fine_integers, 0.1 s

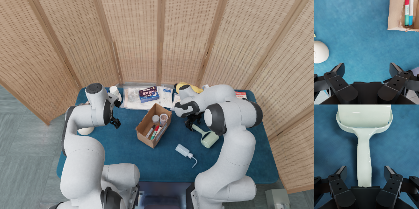R 430 -195 33, -37 -34 -86, -72 70 3, 69. L 297 327 276, -1 0 -100, -44 -90 0, 85. Camera -145 39 1226, 52 3 -85, 7 -100 1
43047,-19456,3270,10369,-24216,2357,6920,29696,32689,27630,30576,-7147,-109,8492

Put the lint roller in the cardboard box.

43138,-19846,2767,10341,-24414,2694,2927,29695,32703,27630,30577,-7161,-118,8497
